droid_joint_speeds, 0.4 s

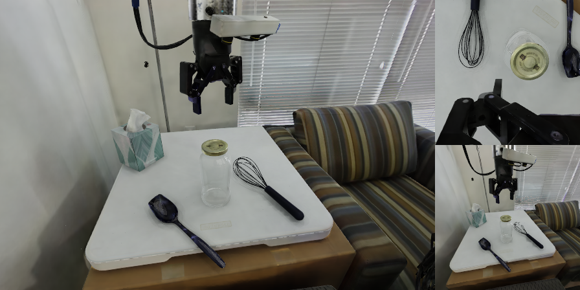R joints 42 34 -32 -93 21 122 3, 658 188 269, -1 1 -100, 1 100 1, 87. Camera 315 476 434, 66 -57 -50, -66 -75 -2

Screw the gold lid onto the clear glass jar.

[0.00, 0.00, 0.00, 0.00, 0.00, 0.00, 0.00, 0.00]
